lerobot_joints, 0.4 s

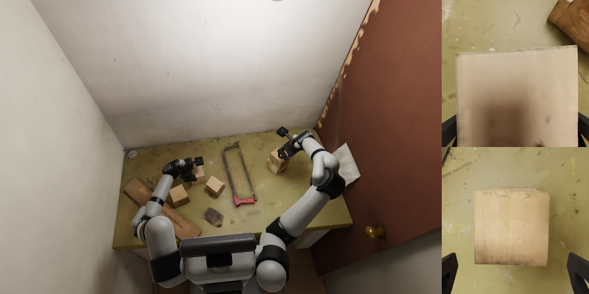R joints 43 149 38 -92 99 28 -35, 521 -377 203, 28 20 -94, 57 -82 0, 88. L joints -19 23 -24 -86 -30 24 -73, 522 109 60, 6 -42 -91, -99 -13 0, 76. Camera -138 -10 1304, 55 -3 -84, -10 -99 -3
{"right_j1.pos": 42.6, "right_j2.pos": 149.0, "right_j3.pos": 37.9, "right_j4.pos": -91.6, "right_j5.pos": 99.3, "right_j6.pos": 27.6, "right_j7.pos": -35.1, "right_grip.pos": 98, "left_j1.pos": -18.9, "left_j2.pos": 23.5, "left_j3.pos": -24.4, "left_j4.pos": -86.2, "left_j5.pos": -30.3, "left_j6.pos": 24.1, "left_j7.pos": -72.8, "left_grip.pos": 85}

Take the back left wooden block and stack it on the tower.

{"right_j1.pos": 38.8, "right_j2.pos": 141.6, "right_j3.pos": 37.0, "right_j4.pos": -99.5, "right_j5.pos": 96.0, "right_j6.pos": 23.8, "right_j7.pos": -34.8, "right_grip.pos": 100, "left_j1.pos": -19.8, "left_j2.pos": 25.8, "left_j3.pos": -24.8, "left_j4.pos": -91.5, "left_j5.pos": -29.4, "left_j6.pos": 28.1, "left_j7.pos": -75.3, "left_grip.pos": 68}
